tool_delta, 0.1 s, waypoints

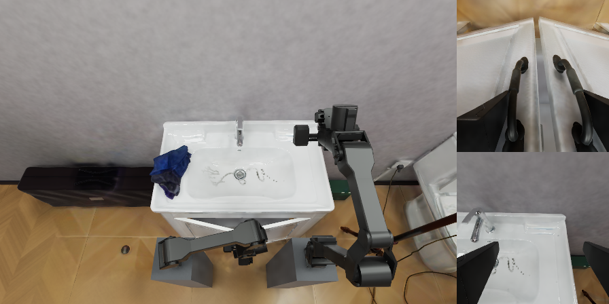R 275 641 468, -1 64 77, 100 0 1, 86. L 37 1285 240, -1 92 39, -100 0 -2, 70. Camera 1015, -2 86 52, 100 3 0

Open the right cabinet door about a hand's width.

R500500500500500500501 L507498497501503502497
